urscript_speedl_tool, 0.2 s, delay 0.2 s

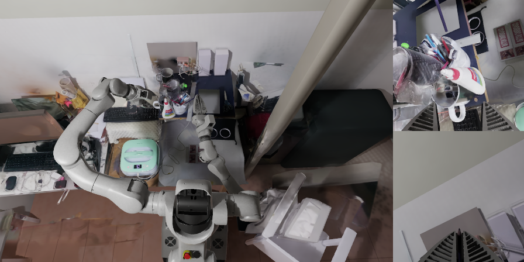R 8 996 784, -16 -19 97, 87 43 23, 5. L -253 1030 784, 35 85 40, -15 47 -87, 58. Camera 1597, 0 87 49, 100 0 0

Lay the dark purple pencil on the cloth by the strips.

speedl(in_tool([-0.071, 0.088, -0.092, -0.10, -0.17, 0.40]), a=5) # right
rq_move(251) # right
speedl(in_tool([0.000, 0.000, 0.000, 0.00, 0.00, 0.00]), a=5) # left
rq_move(128) # left
